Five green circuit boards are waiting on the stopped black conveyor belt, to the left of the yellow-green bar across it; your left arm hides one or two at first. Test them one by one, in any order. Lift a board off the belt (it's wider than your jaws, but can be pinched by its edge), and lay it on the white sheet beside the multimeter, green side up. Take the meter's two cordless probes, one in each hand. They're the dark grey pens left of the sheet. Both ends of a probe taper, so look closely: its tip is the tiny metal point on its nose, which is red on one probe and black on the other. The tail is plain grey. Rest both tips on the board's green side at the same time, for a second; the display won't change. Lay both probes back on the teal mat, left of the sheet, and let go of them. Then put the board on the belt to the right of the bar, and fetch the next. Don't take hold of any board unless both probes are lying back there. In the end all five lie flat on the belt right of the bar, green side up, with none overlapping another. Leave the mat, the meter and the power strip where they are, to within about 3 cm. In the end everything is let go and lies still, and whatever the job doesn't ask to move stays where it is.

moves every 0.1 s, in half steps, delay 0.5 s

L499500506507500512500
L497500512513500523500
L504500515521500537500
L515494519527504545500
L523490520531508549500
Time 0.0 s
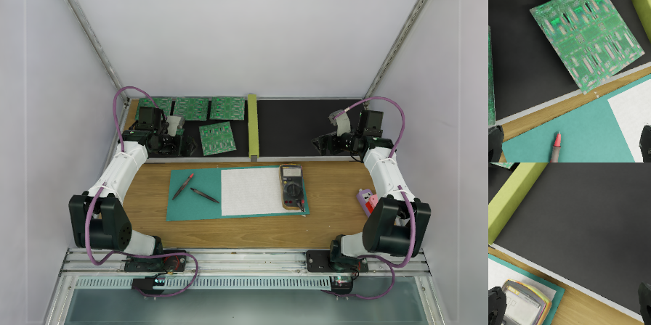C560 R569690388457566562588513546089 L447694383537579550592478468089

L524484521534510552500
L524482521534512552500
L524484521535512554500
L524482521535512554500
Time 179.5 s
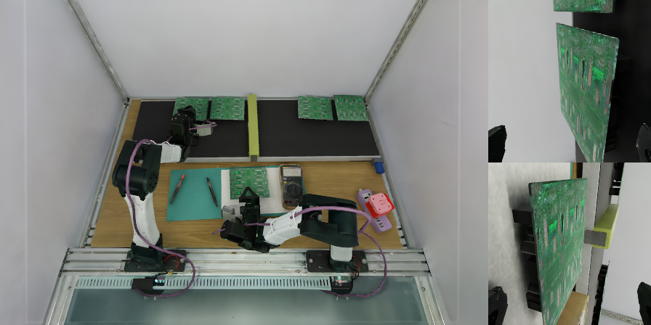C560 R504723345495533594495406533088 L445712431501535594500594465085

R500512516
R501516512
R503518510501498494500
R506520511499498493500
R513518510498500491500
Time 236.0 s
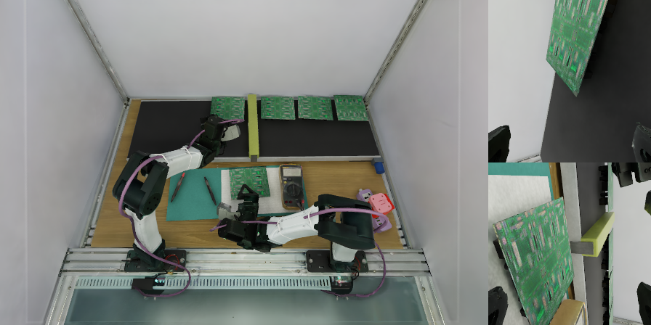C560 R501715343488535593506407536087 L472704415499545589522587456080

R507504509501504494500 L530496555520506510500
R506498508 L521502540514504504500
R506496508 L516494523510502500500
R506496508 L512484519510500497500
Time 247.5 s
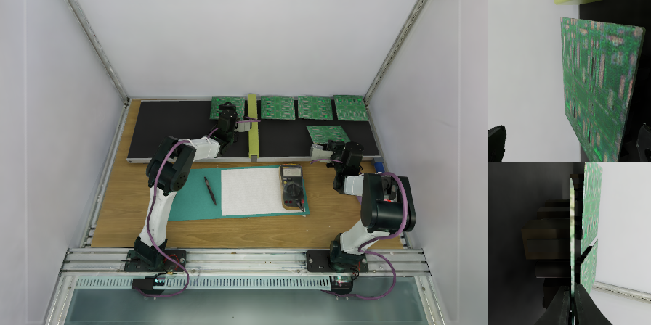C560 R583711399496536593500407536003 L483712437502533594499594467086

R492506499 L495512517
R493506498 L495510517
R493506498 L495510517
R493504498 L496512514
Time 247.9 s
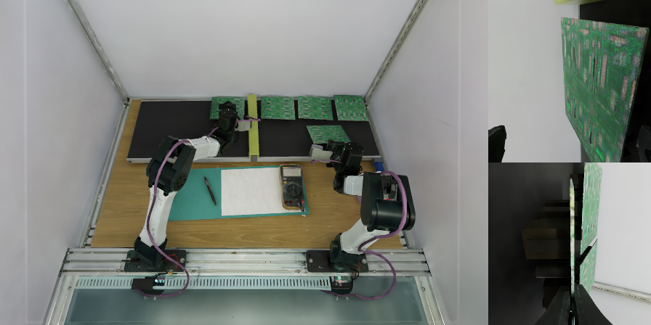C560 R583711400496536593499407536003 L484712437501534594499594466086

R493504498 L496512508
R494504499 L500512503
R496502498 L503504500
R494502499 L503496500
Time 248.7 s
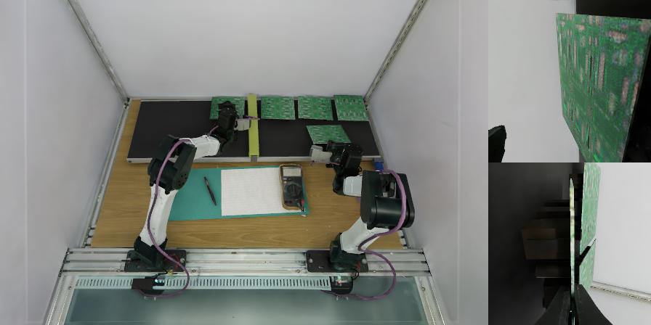C560 R583712400496534594499406534003 L483714439501535594498594465086

R494502499
R496502498
R496502498
R498502497498500501514
R497502492498498501508
R498504491498500501540 L500498500500502500476
R505506491500504500532 L500498500500500500476
R508504494502506499540 L500498500500500500460
R513502497502508499528 L500498500500500500473
R514496502503508498538 L500496500502500499460
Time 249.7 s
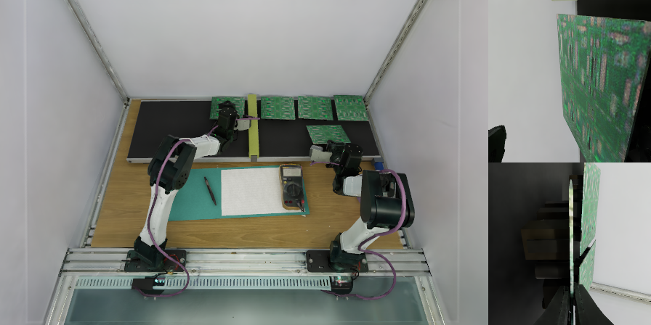C560 R583712399495534594499406534008 L483713439501535594499594465086

R515492503503508498524 L500496500502500499462
R512496503503508498512 L500494500502500499473
R514496502503508498500 L500494500502500499495
R514498502503508498500 L499504498
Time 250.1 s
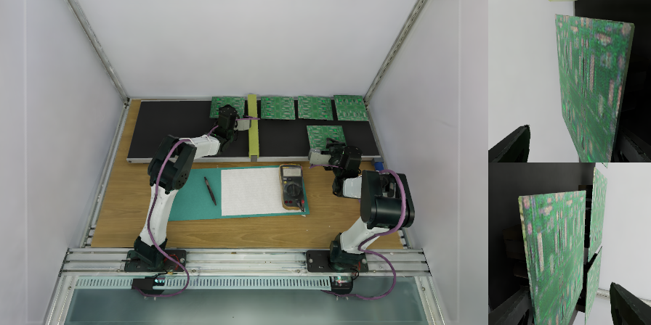C560 R581714398492536593499407536058 L483714439501535594498594465046

R514500502500508497500 L499506496
R511502501499508498500 L499506496
R512514483493508501500 L499504486495500504499
R513526465487508503500 L499502473492500506499
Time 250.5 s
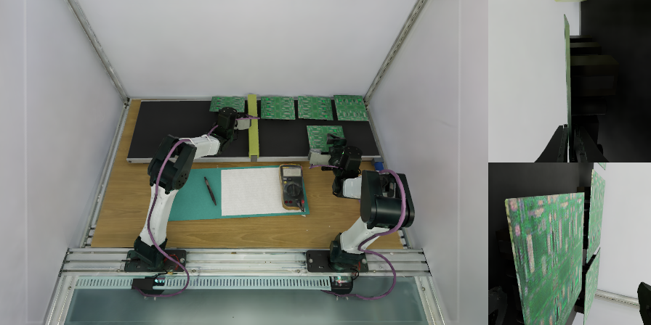C560 R581714398491535593499406535088 L483712439501534594499594466003

R507510451479512512500 L495486455488498507499
R502482448475514520500 L489470440486496508499
R501442456473522531494 L485440420486496508499
R499428460470526539494 L485412410491492507499
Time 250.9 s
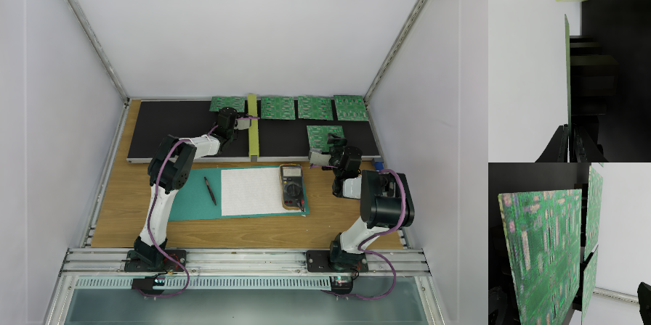C560 R582713398493534594499406534088 L483712439501534594499594466003

R495442471470526539491 L491400411500490503499
R489456473471524538494 L493392417510486497499
R484476470473522537500 L495396422518484494499
R489494473475518527500 L491424446515484493499
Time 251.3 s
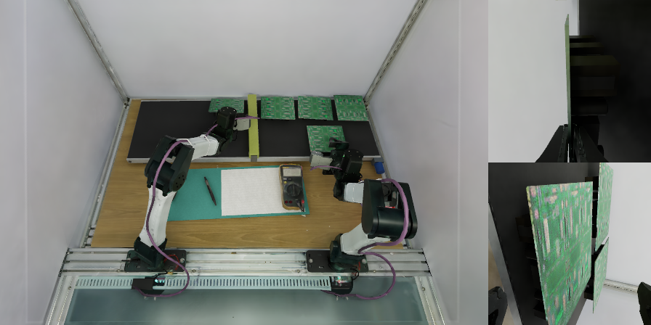C560 R583713392496540592504408540087 L482711436501537593497593463002

R487486474483518526495 L494446441515482493499
R483478475487518526495 L500460432514482492499
R477470475489520529500 L504466415515480493499
R475466474491520530494 L512460409515482493499
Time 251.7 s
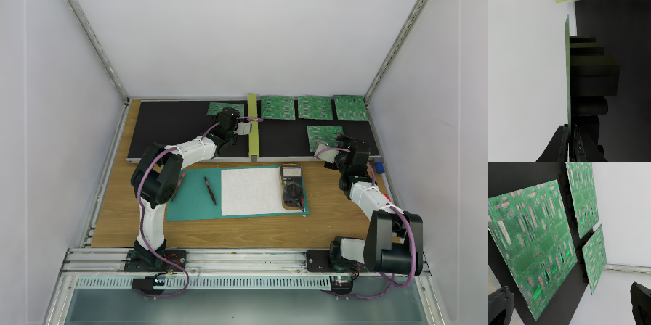C560 R582701389500546589524414544078 L483700422499542591493591458002

R475470471489522531494 L511456410517482492499
R475478469488522533500 L502460412515480493499
R483482475489518524500 L489466437512480493499
R483482475489518524494 L487474439512480496499
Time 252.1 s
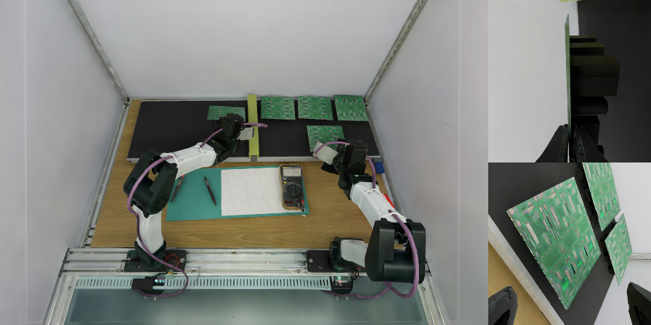C560 R580702384501555583539423551074 L486698411496541591492591459002

R480482475490518526494 L487480431510480497499
R475478471489518529500 L492484415510480500499
R480476478493514523500 L491480431510482497499
R481476476491516525494 L494478431512482499499
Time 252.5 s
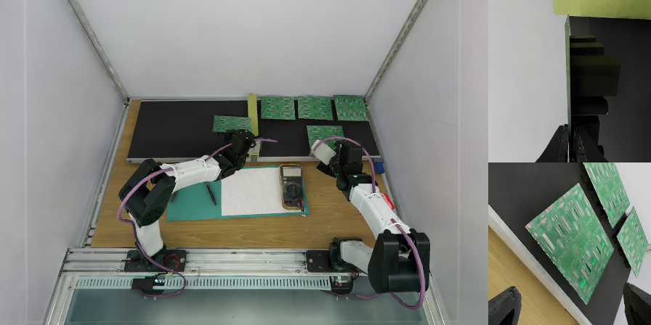C560 R576701380500559581552431550069 L491697398496539592492592461002

R479478473490518526494 L490480432511480501499
R471478469488520530500 L491482421511480504499
R468476466488520533494 L495484410512482506499
R468478466488520533495 L497480406514484504499
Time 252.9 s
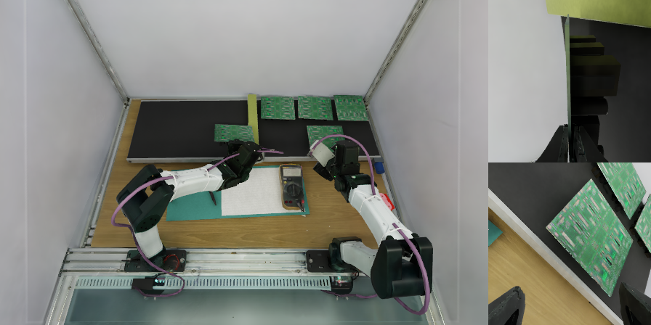C560 R573702377499564577563440550063 L494698388493539592491591460002

R470480465486520534500 L494474411515482503499
R479480473490516526500 L484466444517480502499
R479480473490516526494 L496468450519482495499
R475480471488516527494 L507476451521484488499
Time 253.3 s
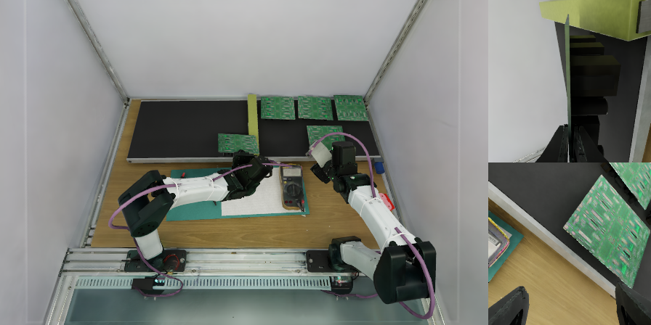C560 R569702373497568573573451548057 L498699377491539591489591460002

R467478468486516531500 L521484443523486487499
R464478464486516534494 L530510448521490481499
R466480463486518534494 L532530462520490477499
R466484460484518535500 L527544479520490474499
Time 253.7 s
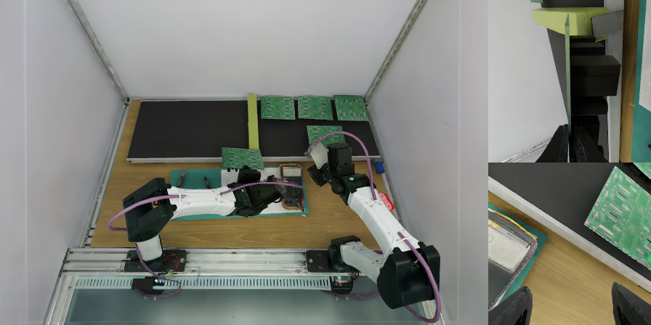C560 R565702369494572569582464544052 L501700363491540591488590459002

R474482470488514527500 L514524492520490480499
R476484473489512524500 L504526505520490484499
R479484476490512520500 L495526509519490488499
R476482476490510520500 L493536511518492494499
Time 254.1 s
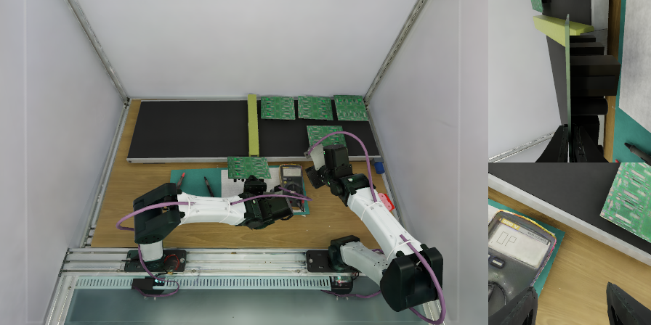C560 R562703365490575565589477539045 L507702353493539592495592460002

R480480480494506518500 L490530510516492498499
R487478487497506512495 L485522510516492500499
R492478493499504508495 L483512508517492502499
R493478495501504507500 L479512506515492503499
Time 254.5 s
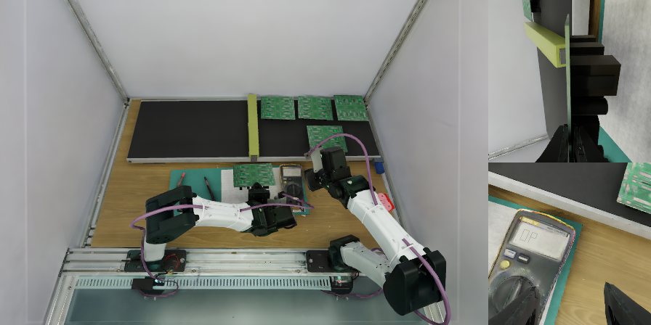C560 R558703361487578561594490533043 L511710351495539592503592461002

R495478497 L478514504515494506499
R495478497 L477512506515492506499
R495480497 L478508507515492506499
R496482498 L479508506515492509499
